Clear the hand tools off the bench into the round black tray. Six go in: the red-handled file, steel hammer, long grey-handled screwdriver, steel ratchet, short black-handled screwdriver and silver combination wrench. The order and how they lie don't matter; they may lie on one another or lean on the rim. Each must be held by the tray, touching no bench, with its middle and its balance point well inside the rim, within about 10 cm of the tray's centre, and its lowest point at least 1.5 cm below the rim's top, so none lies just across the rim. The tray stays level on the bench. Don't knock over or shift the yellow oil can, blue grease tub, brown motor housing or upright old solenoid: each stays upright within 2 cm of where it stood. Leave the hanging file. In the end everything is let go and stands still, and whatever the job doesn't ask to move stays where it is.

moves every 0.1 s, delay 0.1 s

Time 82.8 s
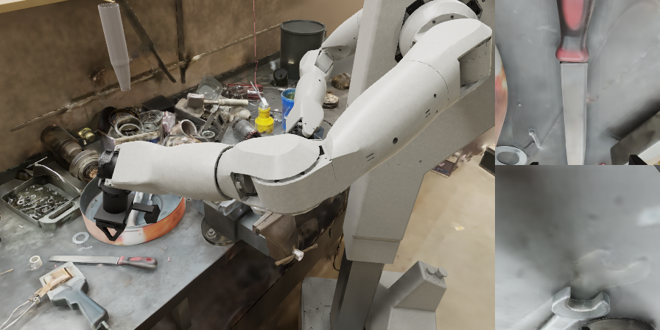C536 R518702491458591492515498401009e573640599 L415678424478598502491500400040e516596368

R503485505498489495527
R500489505498492496507
R498494505499496498500
R495496504
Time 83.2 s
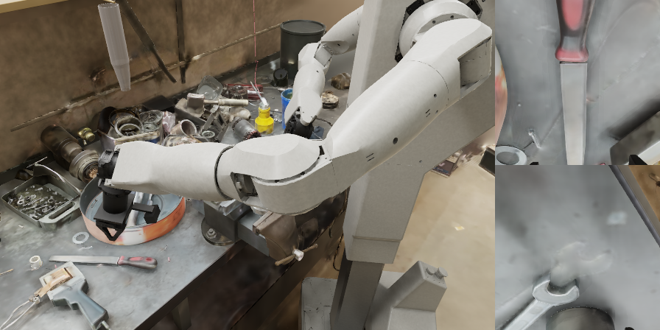C536 R521698491467593485527494404035e572636602 L415678424478598502491500400040e516596368

R495497503
R495497502
R495497503
R495497503
R496498503
R497499502
